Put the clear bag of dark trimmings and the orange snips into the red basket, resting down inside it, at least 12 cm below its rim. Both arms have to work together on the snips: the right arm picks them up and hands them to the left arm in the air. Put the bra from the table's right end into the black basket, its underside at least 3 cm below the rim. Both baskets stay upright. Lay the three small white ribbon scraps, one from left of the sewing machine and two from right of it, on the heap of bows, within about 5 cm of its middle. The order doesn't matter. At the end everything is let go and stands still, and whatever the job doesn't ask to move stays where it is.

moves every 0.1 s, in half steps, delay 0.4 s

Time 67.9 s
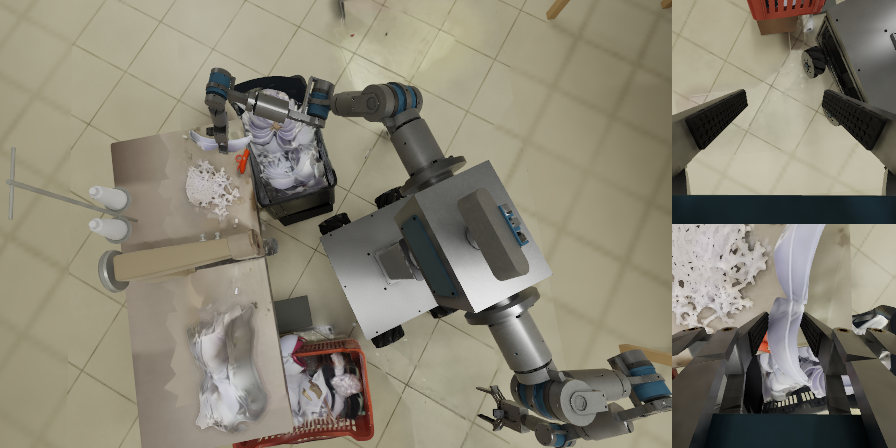C581 R395832376479598500498499600043e486771377 L639876131462593499500501600092e696732176 E500556

R529500496
R519502498
R519502498
R526500497
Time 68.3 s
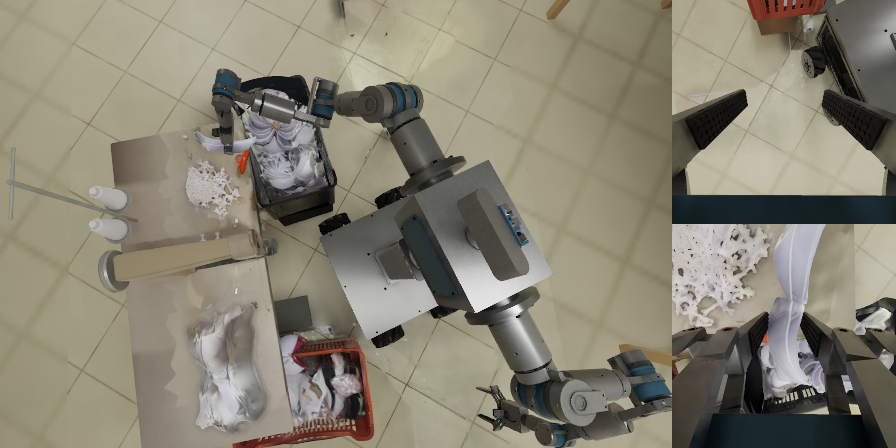C581 R399832375479598500498499600042e489773378 L639876131462593499500501600092e696732176 E500556

R530500497501498498490
R530500497
R520500496
R520500496
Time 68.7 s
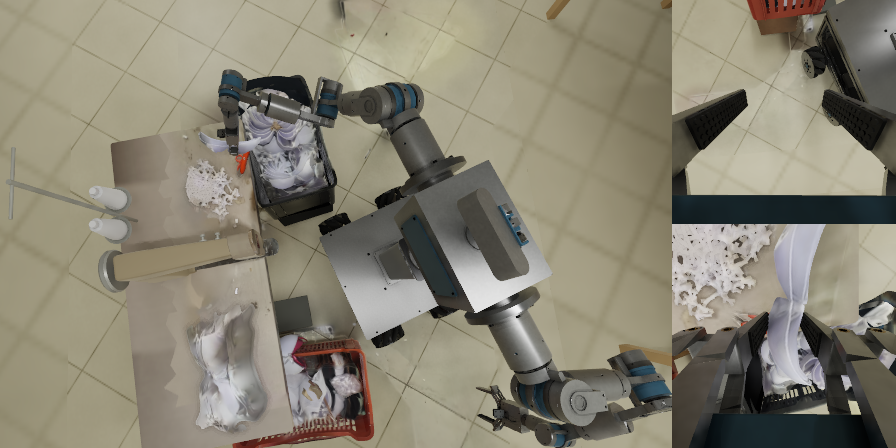C581 R404833374479598500497499600042e493776380 L639876131462593499500501600092e696732176 E500556

R524500496
R529502496
R529502496500498500490
R521500499
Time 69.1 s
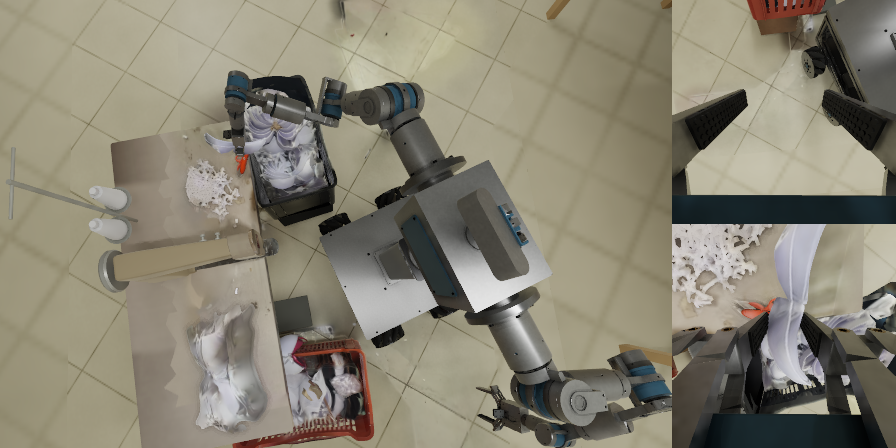C581 R409833373479598500496499600042e497778381 L639876131462593499500501600092e696732176 E500556

R521500499
R524500496
R529500496
R530500497
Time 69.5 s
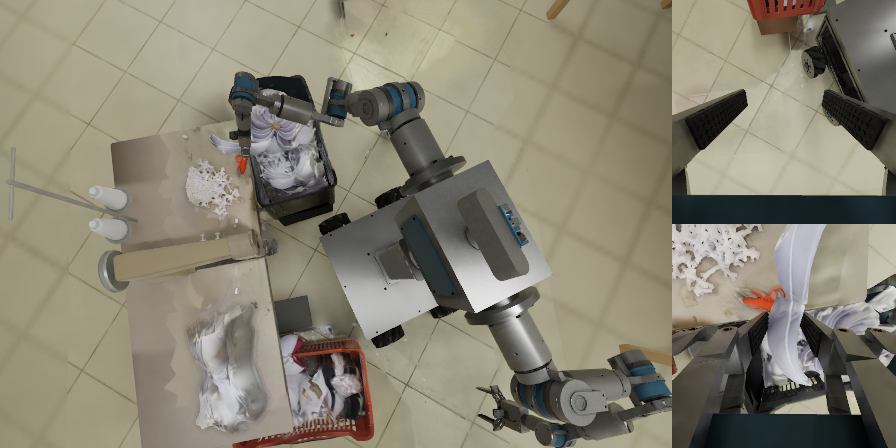C581 R414833373479598500496499600042e501779381 L639876131462593499500501600092e696732176 E500556

R520500496500498500490
R520500496
R524500496
R529500496
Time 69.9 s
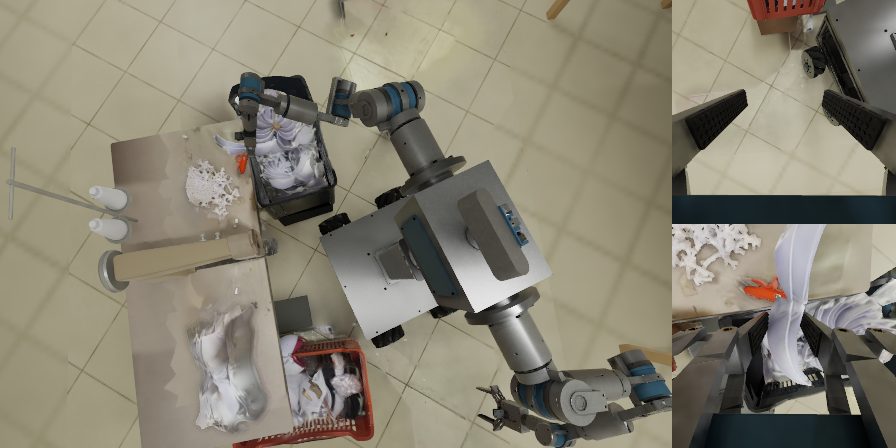C581 R419833372479598500496499600042e505781382 L639876131462593499500501600092e696732176 E500556

R530500497
R521500499
R519502498500498500490
R524500496
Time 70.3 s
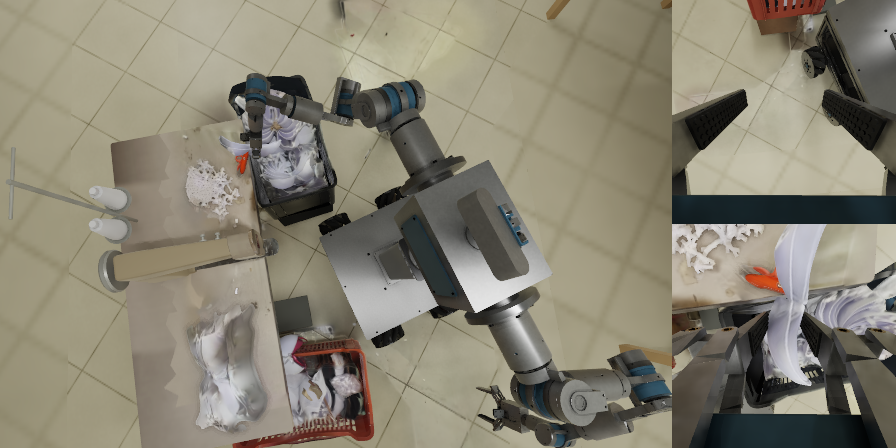C581 R423833371479598500495499600042e509782383 L639876131462593499500501600092e696732176 E500556

R529500496
R529500496
R521500497
R521500497
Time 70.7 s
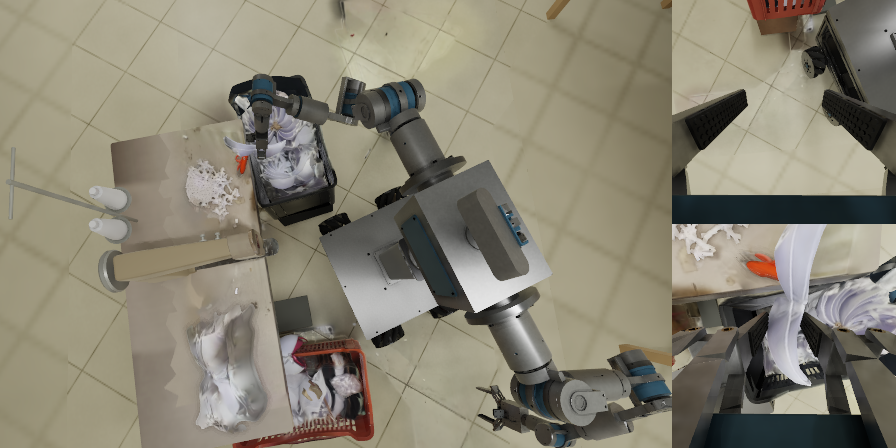C581 R429833371479598500494499600042e513783384 L639876131462593499500501600092e696732176 E500556

R524500496500498500490
R529500496
R529500496
R519500498
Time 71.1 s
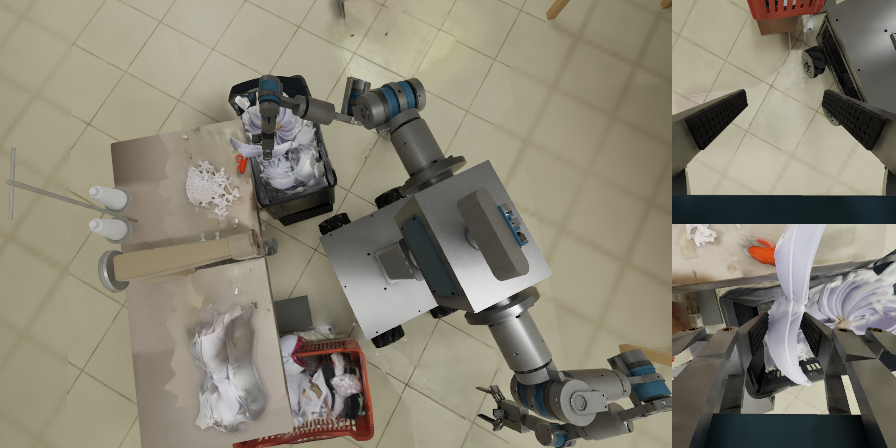C581 R433833370479598500494499600042e517784385 L639876131462593499500501600092e696732176 E500556

R519500498
R526500497
R530502497500498500490
R530502497
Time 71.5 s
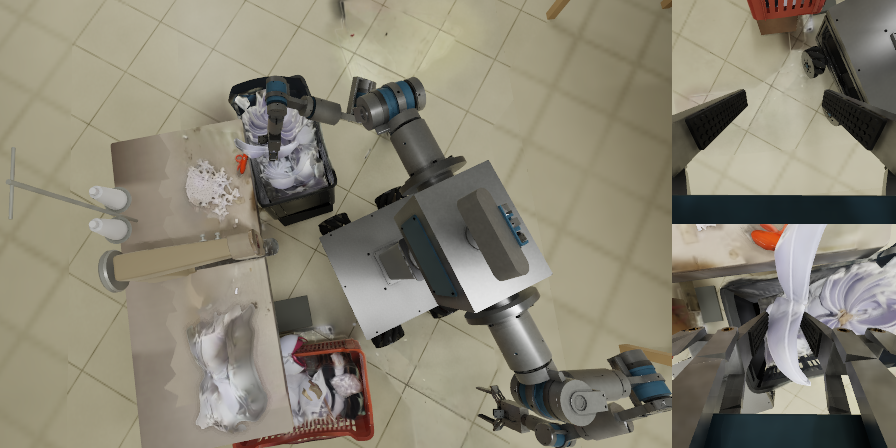C581 R439833369479598500493499600042e522785385 L639876131462593499500501600092e696732176 E500556

R520500496
R520500496
R524502496e524496516
R529504496500498500490e527494517
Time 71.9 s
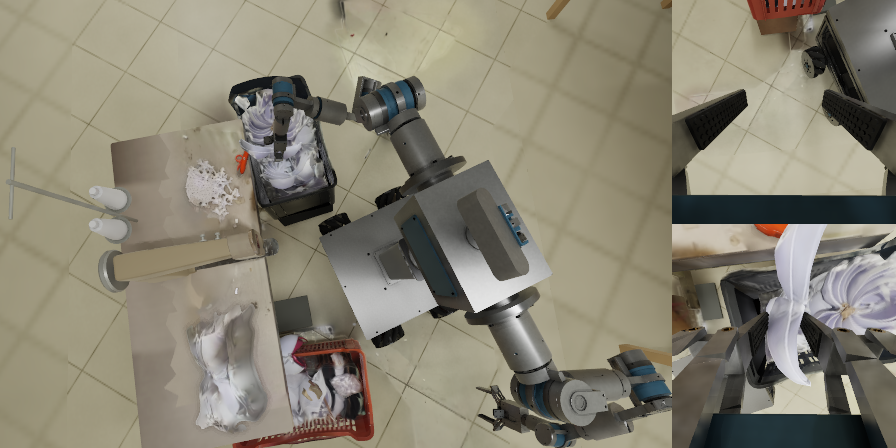C581 R444833368479598500492499600042e527785386 L639876131462593499500501600092e696732176 E500556

R529502498
R521502499
R517508497
R521512497
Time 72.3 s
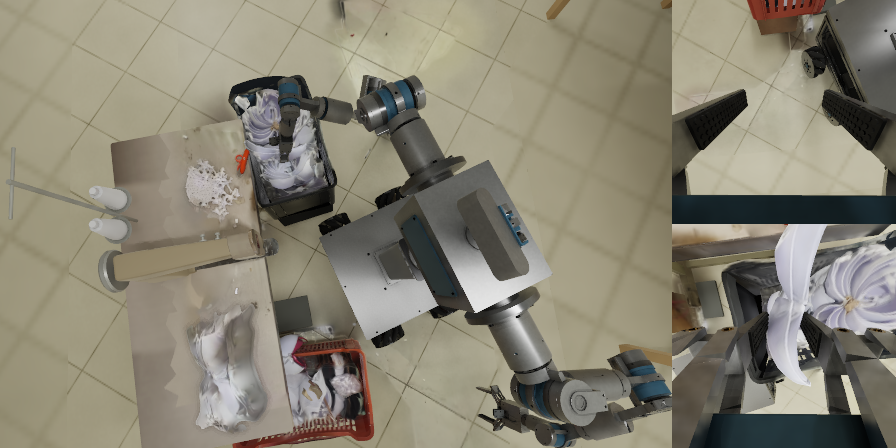C581 R449834367479598499492499600042e531785387 L639876131462593499500501600092e696732176 E500556

R526514497500498500490
R524514496
R514510498e516492514
R512514499e513492515
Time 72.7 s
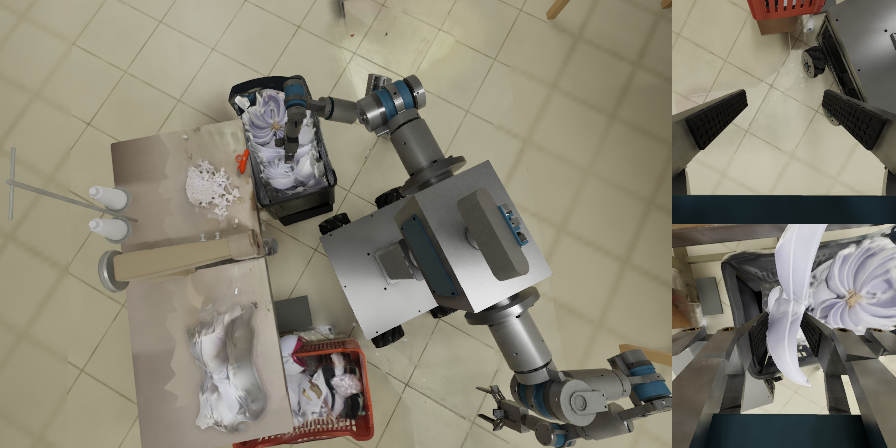C581 R454835367479598499491499600042e536785388 L639876131462593499500501600092e696732176 E500556

R512522499
R512526497
R512526497
R509516500
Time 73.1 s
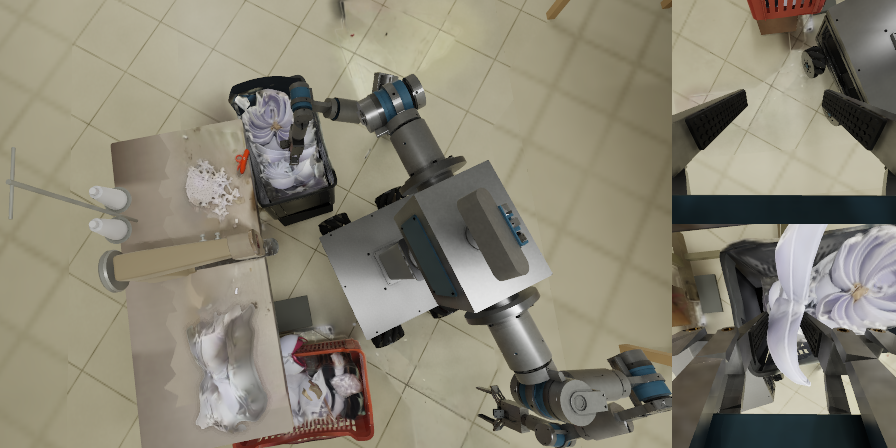C581 R457837366479598499491499600042e541784389 L639876132462593499500501600092e696732176 E500556

R504516500
R500524500
R501528498e507494508
R501528498e506494510
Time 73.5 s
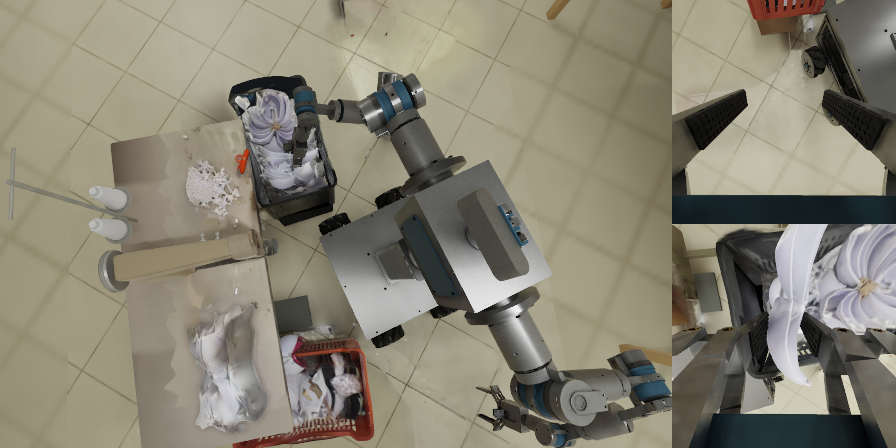C581 R459842366478598499490499600042e546783390 L639876132462593499500501600092e696732176 E500556

R502516501
R500516500
R500524500
R500528500
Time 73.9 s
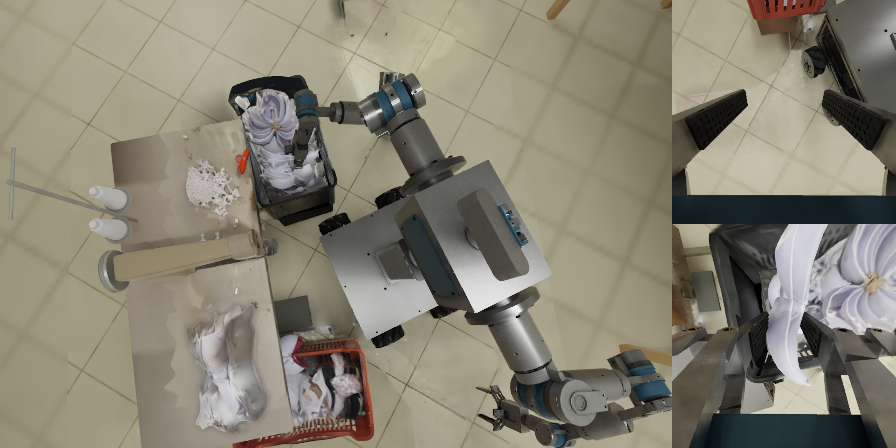C581 R460847366478598499490499600042e549783390 L639876132462593499500501600092e696732176 E500556

R500528500
R501518498
R499518497
R500524500
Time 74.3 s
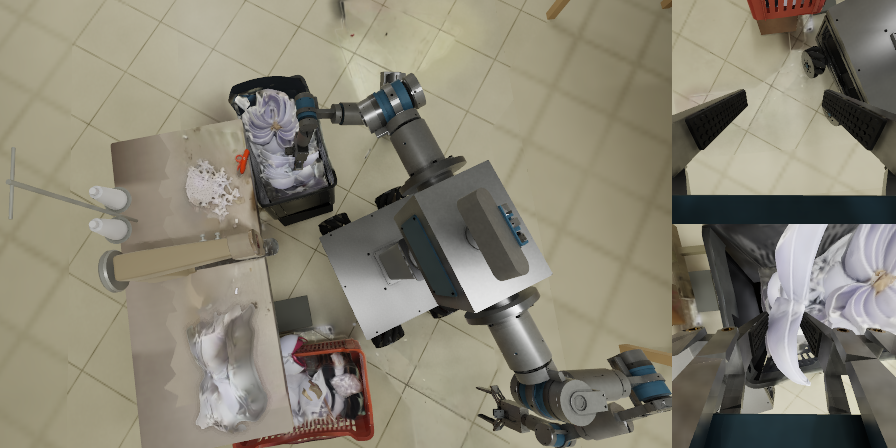C581 R460851365478598499490499600042e550783390 L639876132462593499500501600092e696732176 E500556

R500528500
R498528499
R498518499
R500516500
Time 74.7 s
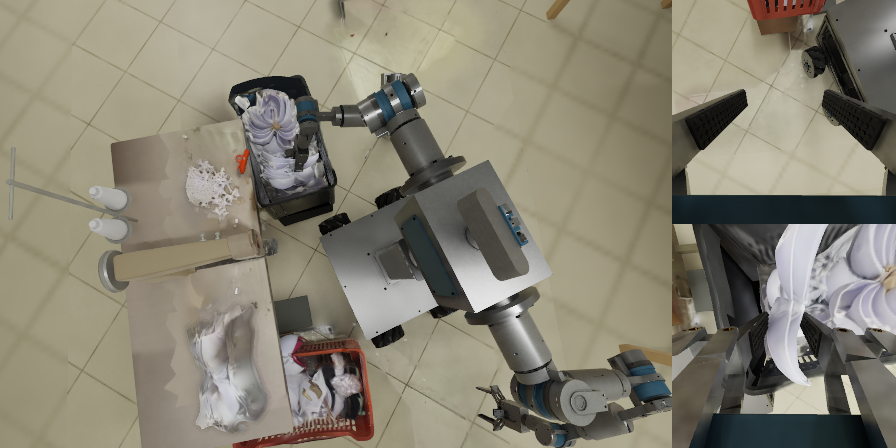C581 R459857365478598499490499600042e551783389 L639876132462593499500501600092e696732176 E500556

R500524500
R500528500
R498528499
R499518497
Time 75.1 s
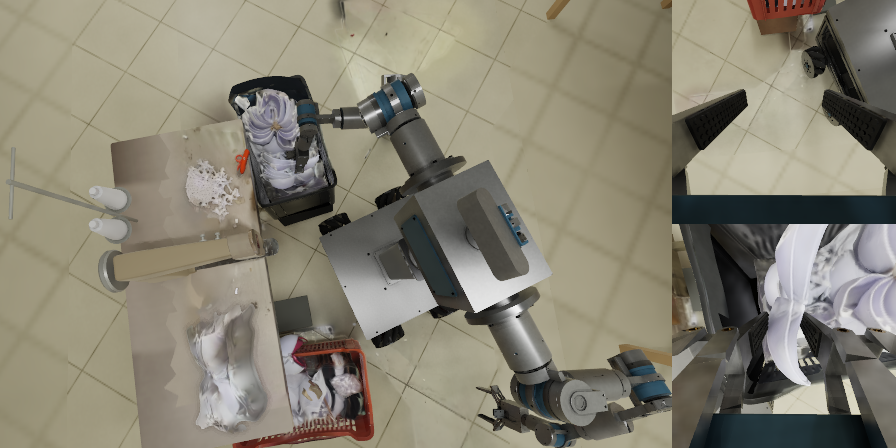C581 R459862365479598499490499600042e552783388 L639876132462593499500501600092e696732176 E500556

R501516498
R500522500
R500528500
R498526499
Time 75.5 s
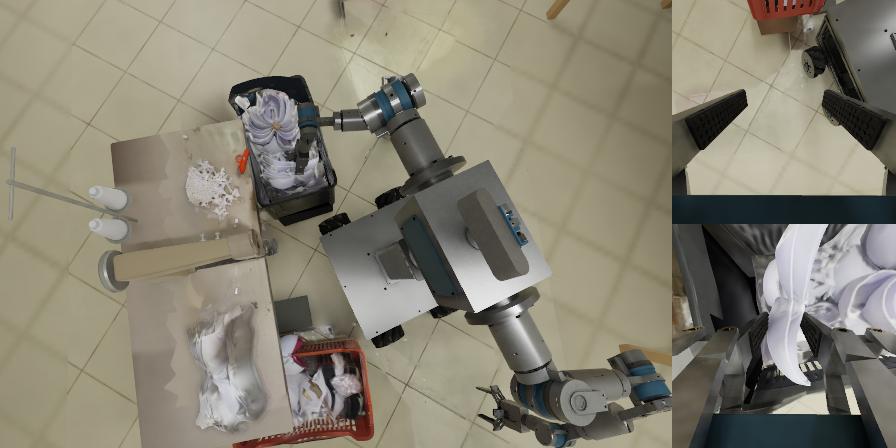C581 R459868366479598499490499600042e553783387 L639876132462593499500501600092e696732176 E500556

R498518499
R498516499
R498518499
R500518500
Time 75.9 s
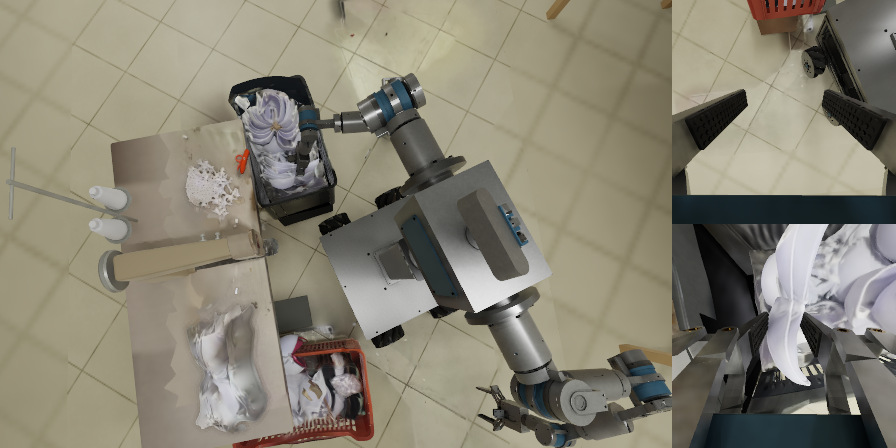C581 R459872365479598499490499600042e554784386 L639876132462593499500501600092e696732176 E500556

R500516500
R501516498
R498514499
R498510499
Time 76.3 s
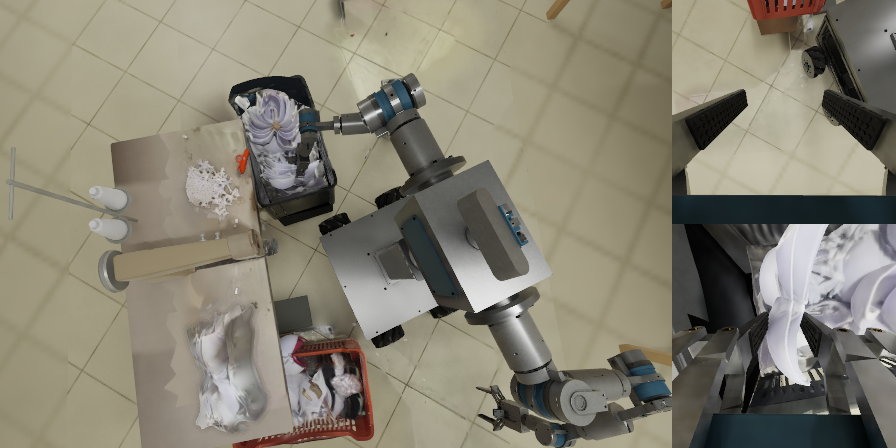C581 R459876365479598499490499600042e553784386 L639876132462593499500501600092e696732176 E500556

R498508499
R500508500
R500508500
R500508500
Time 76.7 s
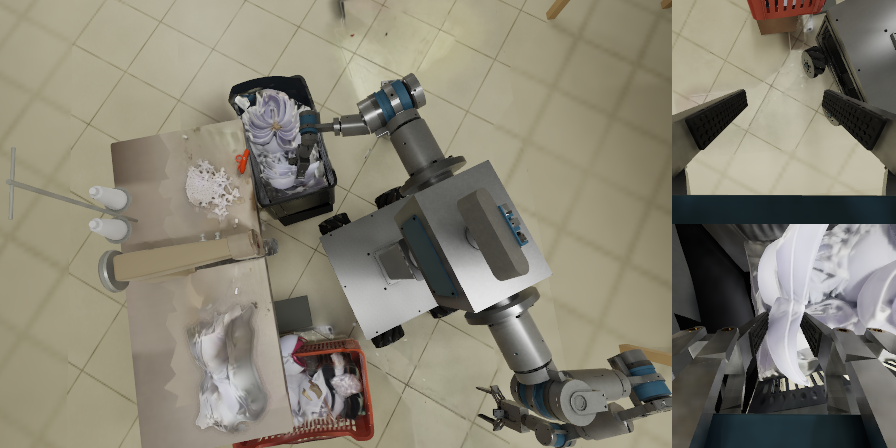C581 R459880365479598499490499600042e553784385 L639876132462593499500501600092e696732176 E500556

R500508500
R499506497
R499506497
R500506500
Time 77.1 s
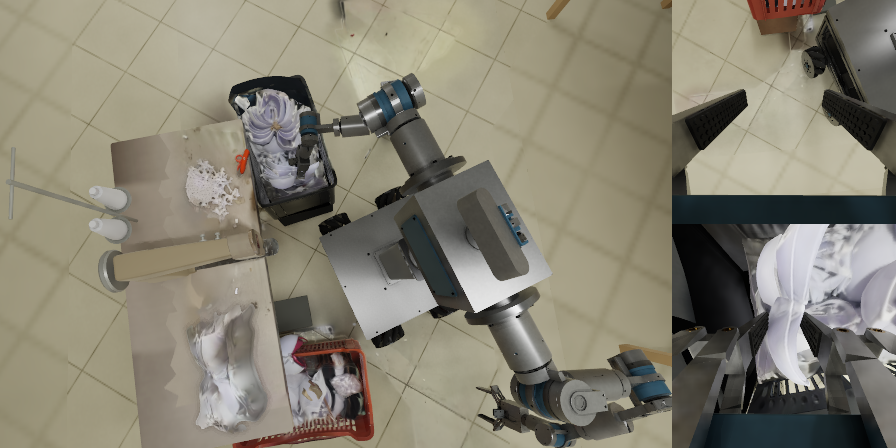C581 R459881365479598499490499600042e553785384 L639876132462593499500501600092e696732176 E500556

R500506500
R500506500
R500506500
R500506500
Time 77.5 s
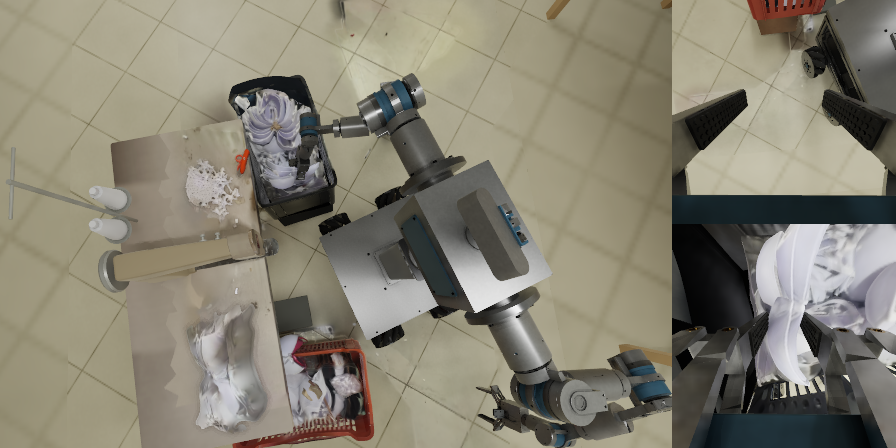C581 R459883365479598499490499600042e553785384 L639876132462593499500501600092e696732176 E500556

R500506500
R498506499
R498506499
R500502500500498500528
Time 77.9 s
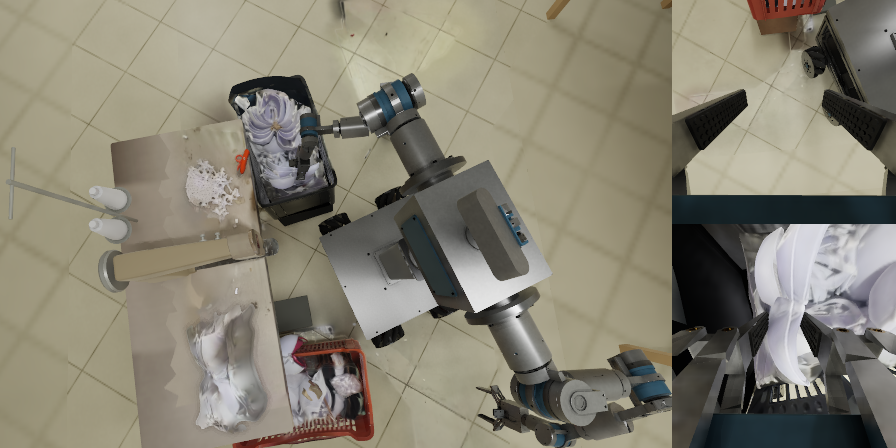C581 R459885365479598499490499600042e553785384 L639876132462593499500501600092e696732176 E500556

R500500500500500500528
R500498500500500500526
R500498500500500500508
hold
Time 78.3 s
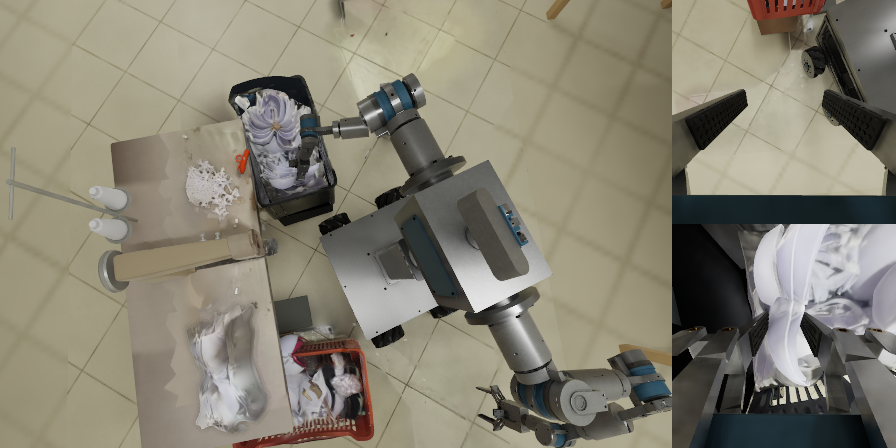C581 R458886365479598499490499600042e553785383 L639876132462593499500501600092e696732176 E500556

hold
hold
hold
hold
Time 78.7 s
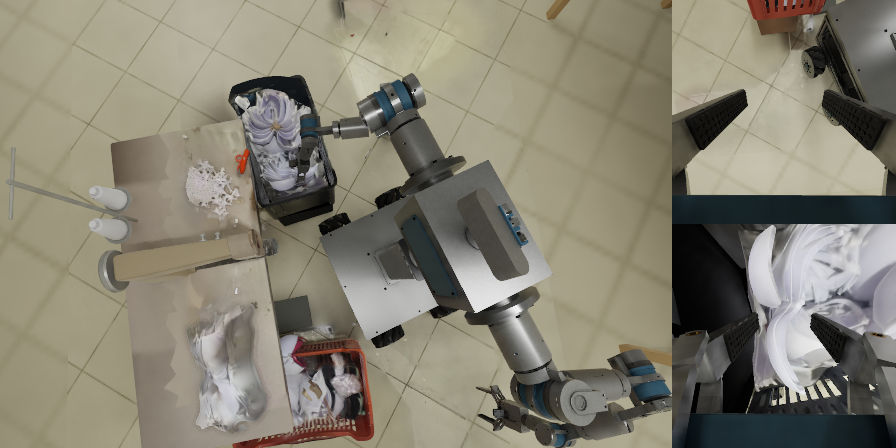C581 R458886365479598499490499599068e553785383 L639876132462593499500501600092e696732176 E500556

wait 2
R500488500
R503476499
R502470501
R504470502
R502482501
R502482501
R504474502
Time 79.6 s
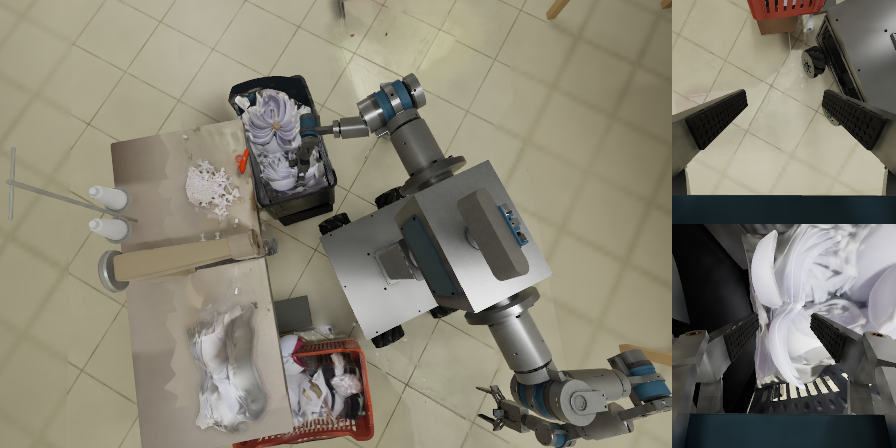C581 R459884365479598499490499599068e553785384 L639876132462593499500501600092e696732176 E500556

R504470502
R502472501
R502482501
R503482499
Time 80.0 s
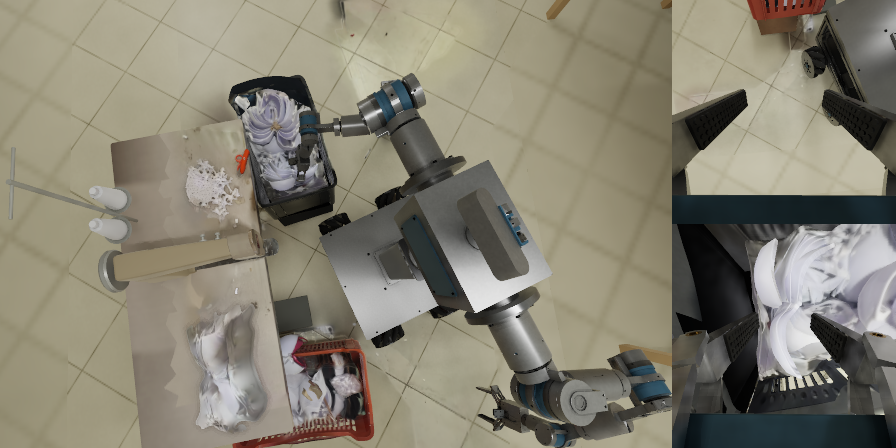C581 R459878365479598499490499599068e553784385 L639876132462593499500501600092e696732176 E500556

R503474499
R502470501
R502472501
R500482500
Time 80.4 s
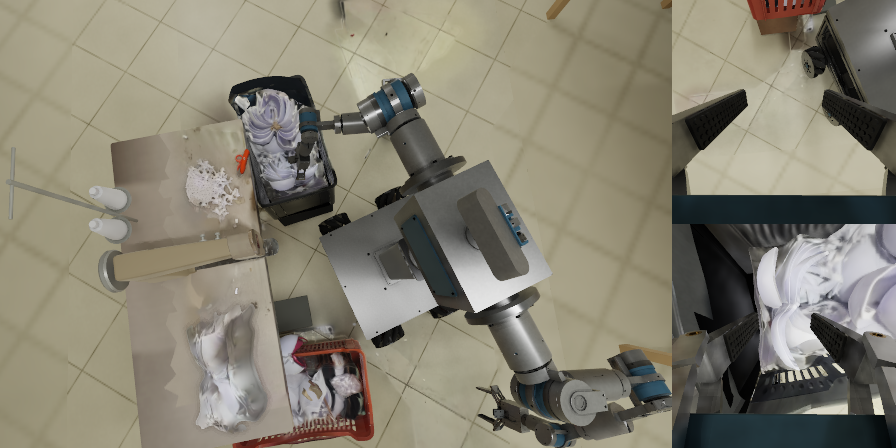C581 R459873365479598499490499599068e554784386 L639876132462593499500501600092e696732176 E500556

R497482501498502499489
R496474503498506499489
R495470502500508500492
R496472500500508500500
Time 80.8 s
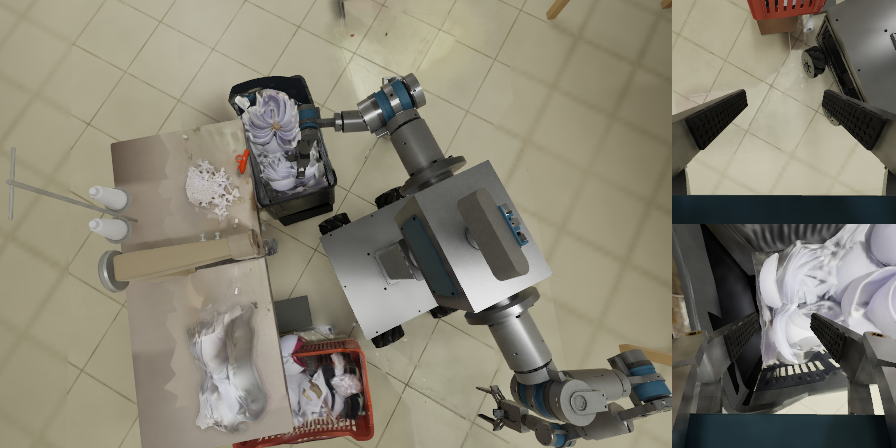C581 R460868365479598499490499599068e554783387 L639876132462593499500501600092e696732176 E500556

R493474501499512497500
R490474502499518497500
R488472503498520499500
R490476502498516499500
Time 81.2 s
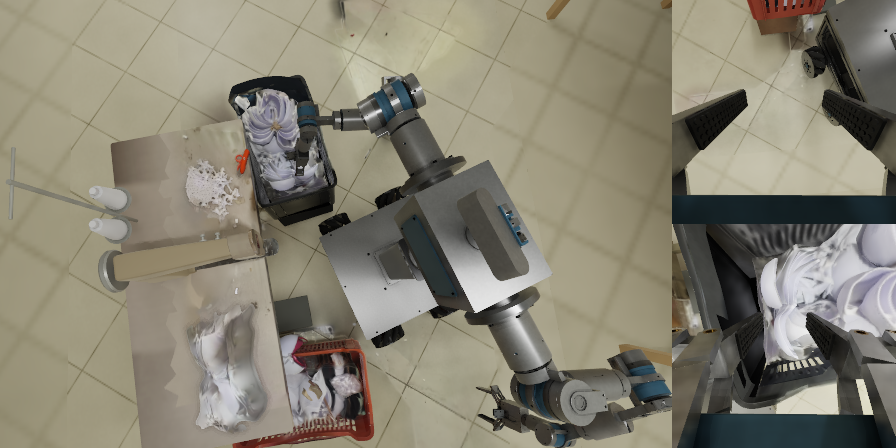C581 R460863365479598499494500600057e552784387 L639876132462593499500501600092e696732176 E500556

R488476501498516499500
R487476500498518499500
R486474502498520499500
R488476501498518499500
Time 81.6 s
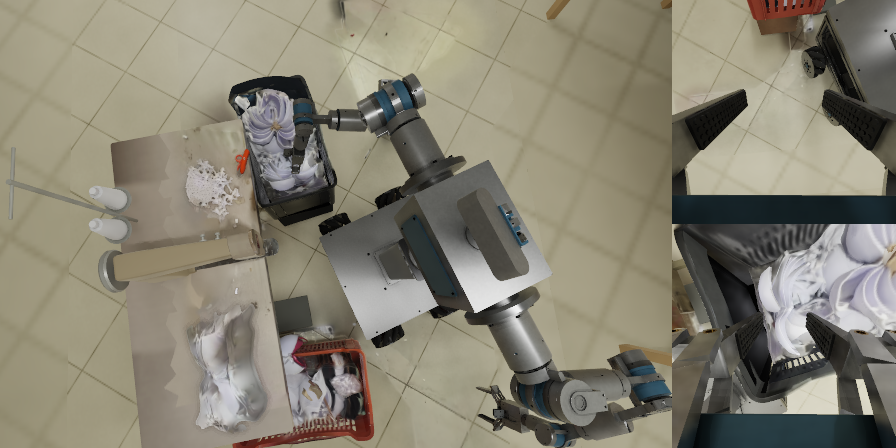C581 R458858366481598501507501600057e548785385 L639876131462593499500501600092e696732176 E500556

R487476500498516499500
R486476502497518496500
R486474502497520496500
R487476500498516499500
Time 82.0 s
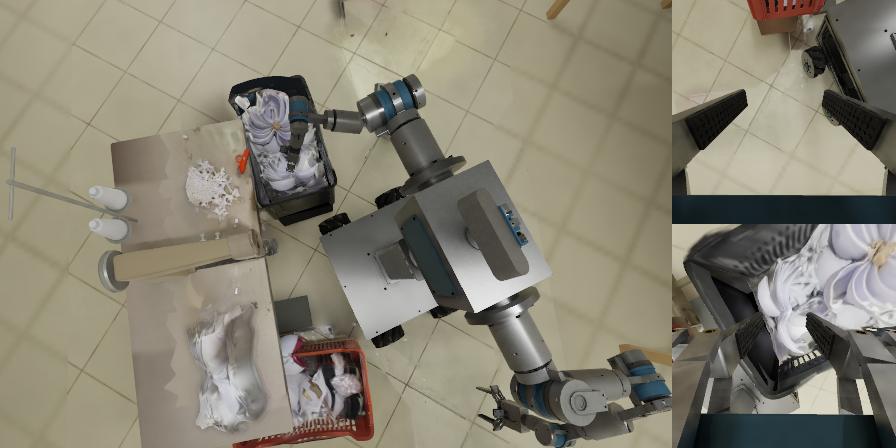C581 R456854366482598502519502598057e544787382 L639876131462593499500501600092e696732176 E500556

R487476500498516499500
R486474502498518499500
R486474502498518499500
R486476502498518499500
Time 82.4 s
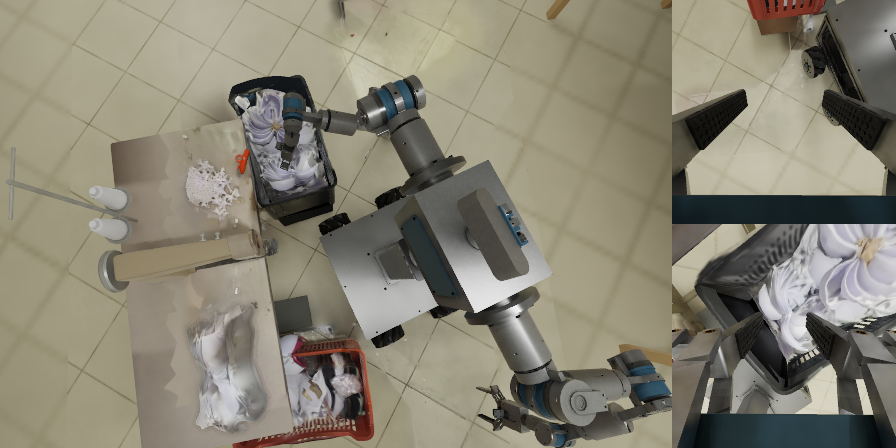C581 R453848367484599503533503594057e537788378 L639876131462593499500501600092e696732176 E500556

R484476501498518499500
R483476503499520497500
R483474503499520497500e462496495
R484478501498516499500e470496499
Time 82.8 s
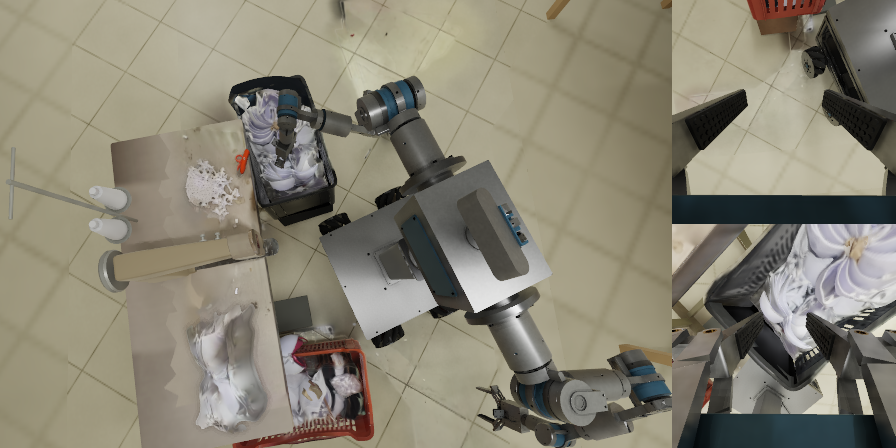C581 R450843367485599503546504589057e531789376 L639876131462593499500501600092e696732176 E500556

R483480503498516499500
R482480505498520499500
R480478504498522499500
R484484501498516499500
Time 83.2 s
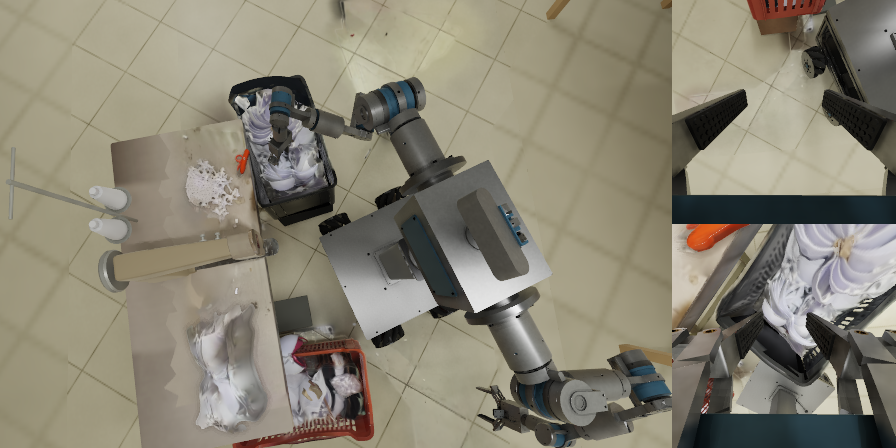C581 R447838368486599504558504581057e524788373 L639876131462593499500501600092e696732176 E500556

R481486502498516499500
R479484503497522496500
R476482504497522496500
R485486504498514499500
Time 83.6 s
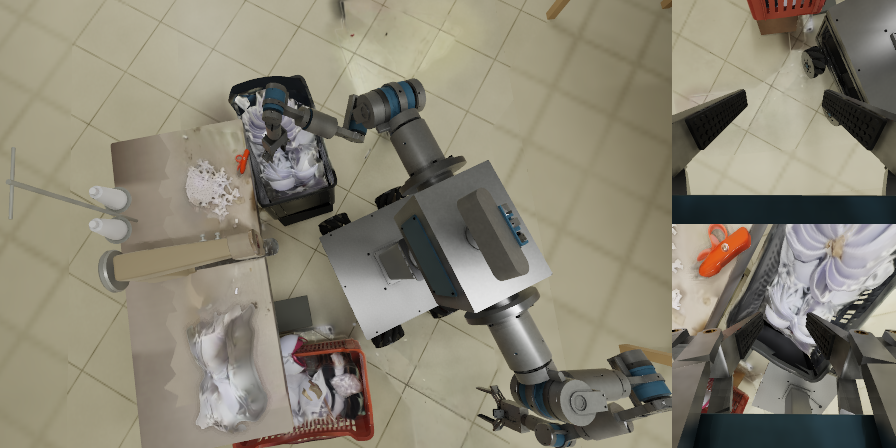C581 R443835368488599505569505572057e517788371 L639876131462593499500501600092e696732176 E500556

R485490504498516499500
R478490505498522499500
R473488505498522499500
R483492503498512499500
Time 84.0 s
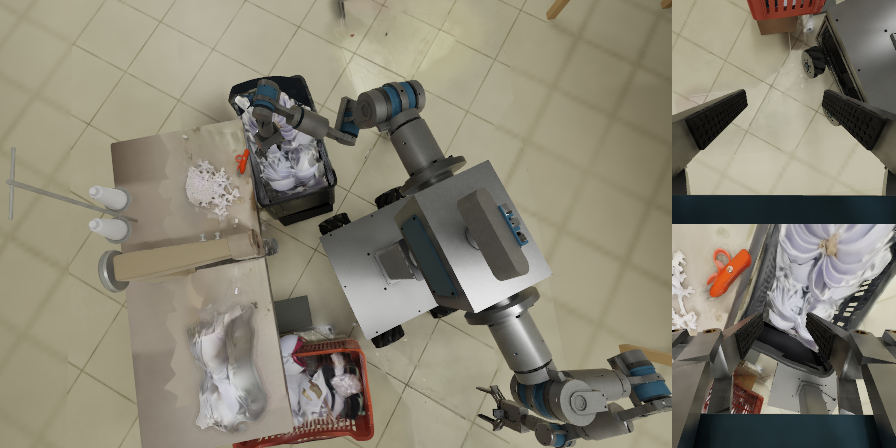C581 R439832369490599504578505562057e510786368 L639876131462593499500501600092e696732176 E500556

R483494503498514499500
R478494505499522497500
R471492504499524497500
R481494502498514499500
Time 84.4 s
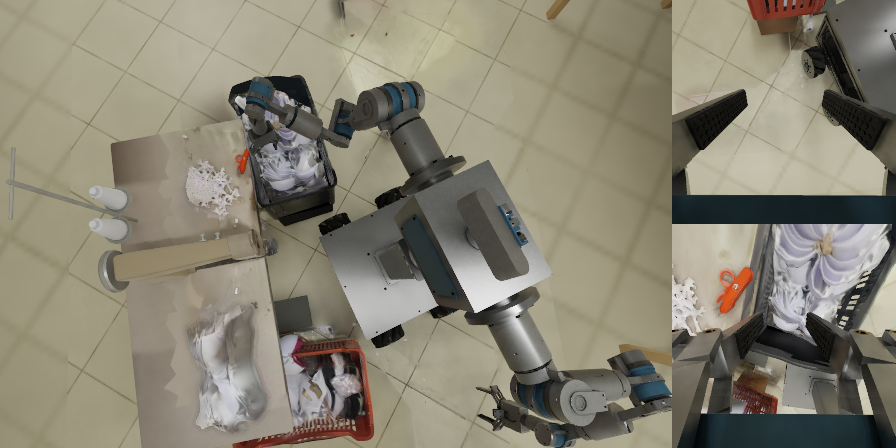C581 R435830370492600504586505551057e506785366 L639876131462593499500501600092e696732176 E500556

R483496503498512499500
R477498507498520499500
R470498508498522499500
R480498504498514499500
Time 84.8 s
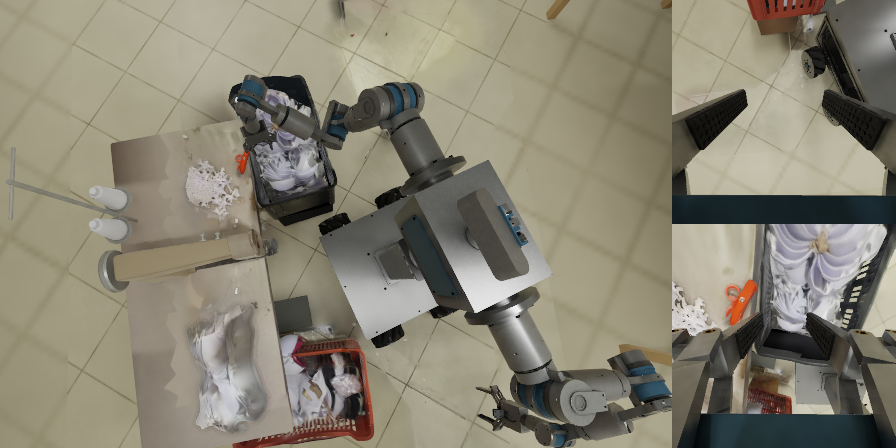C581 R431829371494600504593504538057e499782364 L639876131462593499500501600092e696732176 E500556

R480500504498514499500
R475502506498518499500
R471500506498520499500
R475500506498516499500
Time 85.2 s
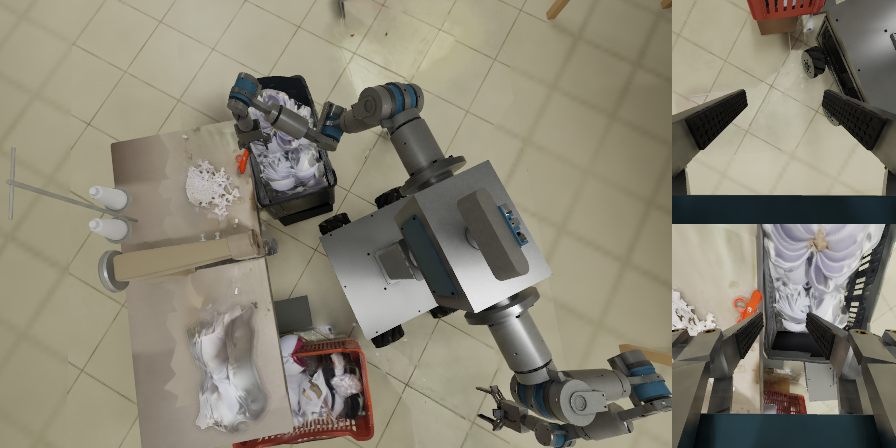C581 R426829372495600504597504525057e495780362 L638876131462593499500501600092e696732176 E500556

R475500506498516499500
R475500506499518497500
R476500504499516497500
R478500505498512499500
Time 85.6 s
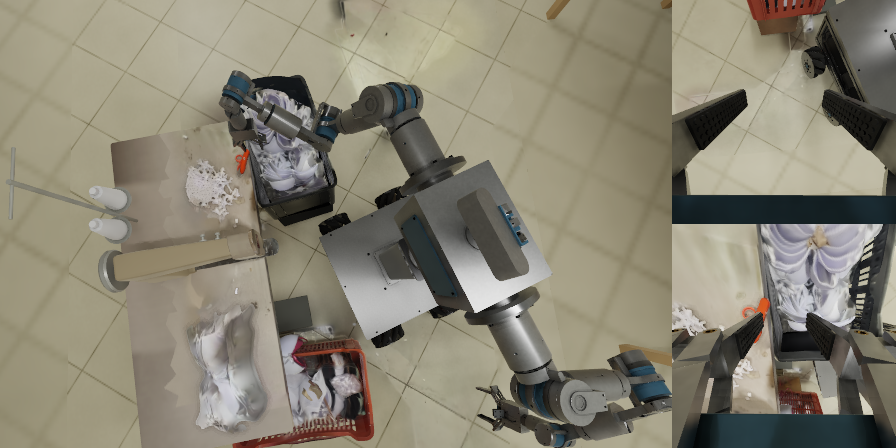C581 R422829373497600503599503513057e490777360 L638876131462593499500501600092e696732176 E500556

R482500505498512499500
R485502504498512499500
R486504502498512499500
R487504505500512500500
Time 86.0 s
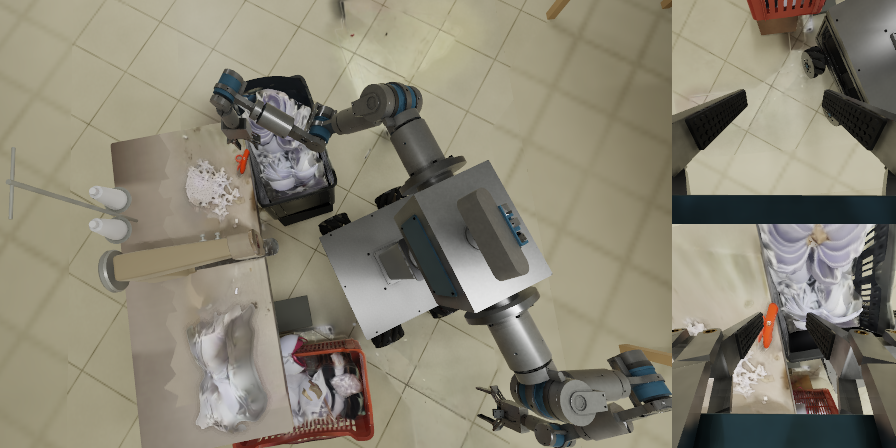C581 R417830374498600502600502502057e486774359 L638876131462593499500501600092e696732176 E500556

R488502503500510500500
R490502502498508499500
R490504502498508499500
R492502503500506500500
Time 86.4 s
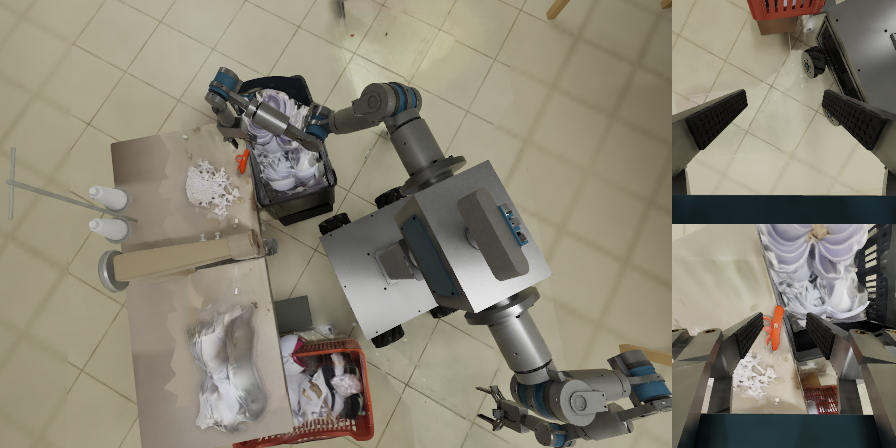C581 R414831375499600501600501492057e483772359 L638876131462593499500501600092e696732176 E500556

R495504502
R496506500
R497506501
R497504501
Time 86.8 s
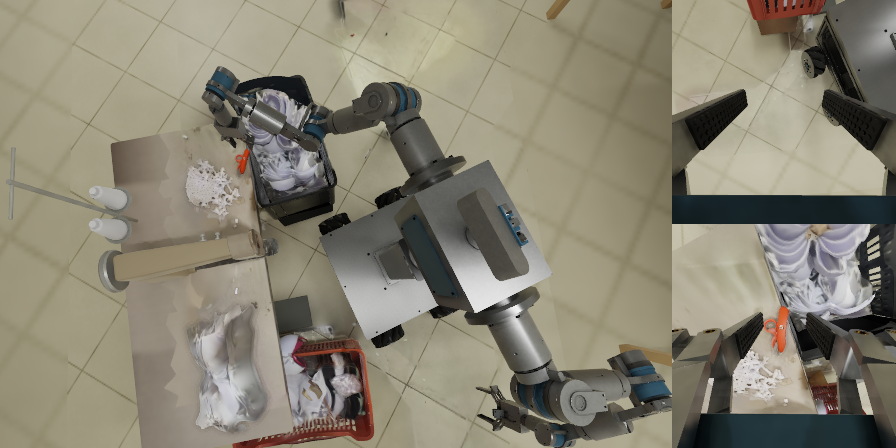C581 R412831376500600500599501486057e481770359 L638876131462593499500501600092e696732176 E500556

R497506501
R497504501
R500504500
R500506500
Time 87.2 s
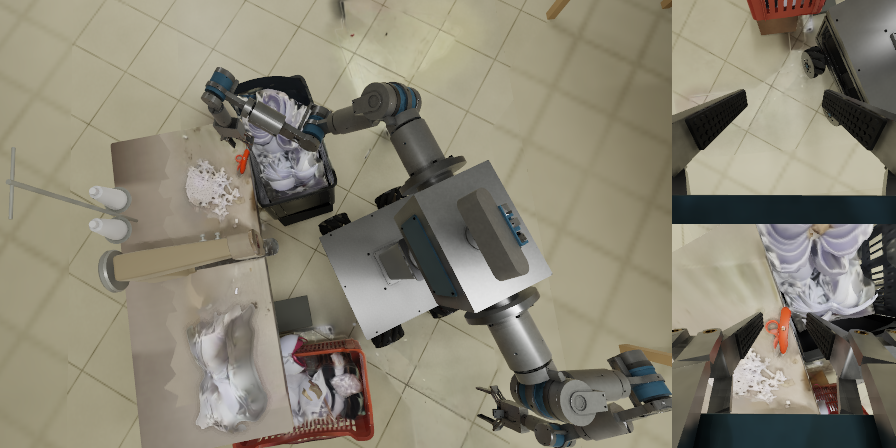C581 R411833376499600500599501485057e481770358 L638876131462593499500501600092e696732176 E500556

R500506500
R500506500
R500506500
R500506500
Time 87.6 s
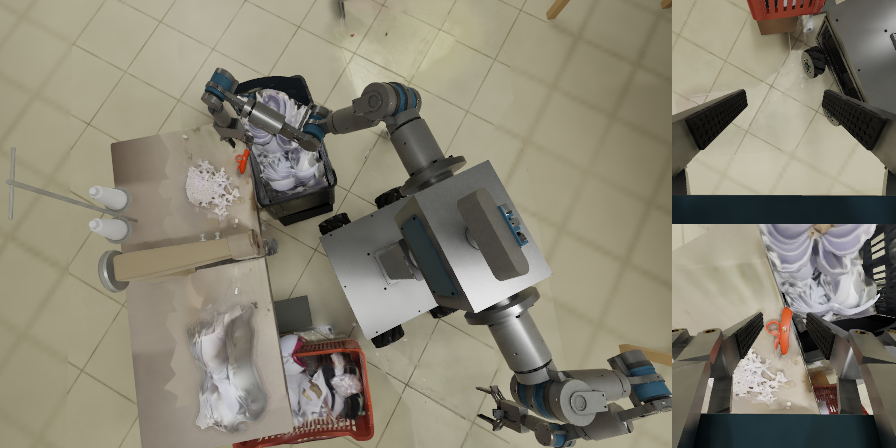C581 R410833376499600500599501485057e481770359 L638876131462593499500501600092e696732176 E500556

hold
hold
hold
hold
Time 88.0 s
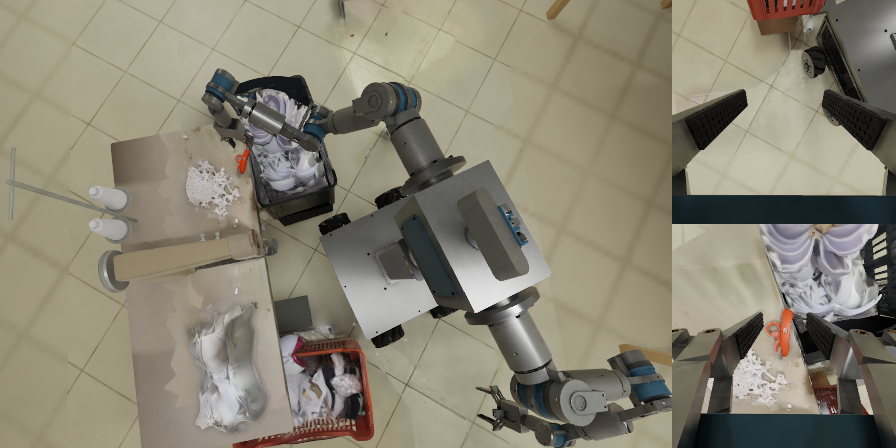C581 R410835377499600501599501485057e481770359 L638876131462593499500501600092e696732176 E500556

R501510498500502500500
R502522496500504500500
R504528497500506500500
R504526497
R504526497501504498500
R504526497
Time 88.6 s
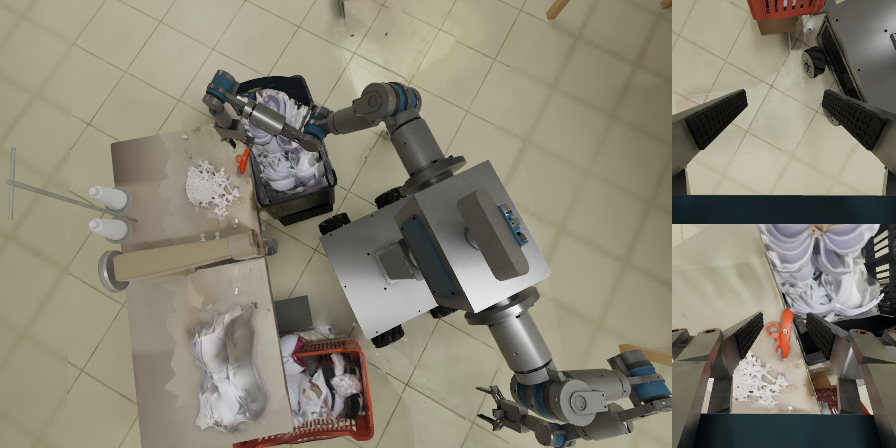C581 R410836377499600501599501484057e482771358 L638876131462593499500501600092e696732176 E500556

R501518498500502500500
R501514498
R501514498
R500510500500500500460
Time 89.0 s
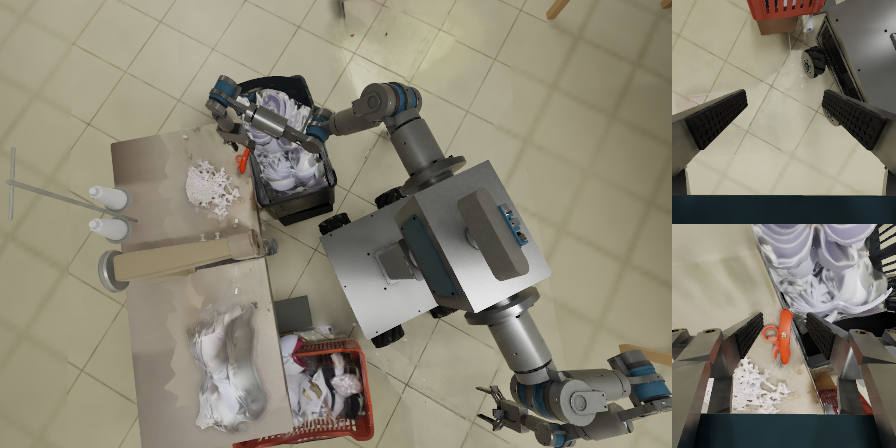C581 R411842376500600501598501480057e483772358 L638876131462593499500501600092e696732176 E500556

R500502500500500500460
R500500500500500500460
R500500500500500500473
R502498501500500500480
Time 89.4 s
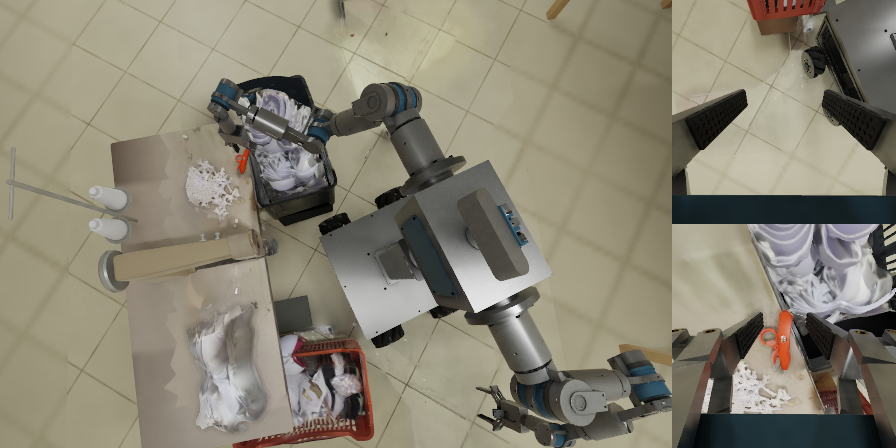C581 R411845376500600501598501479057e484773357 L638876131462593499500501600092e696732176 E500556

R502498501500500500480
R500500500500500500480
R500488500
R500474500
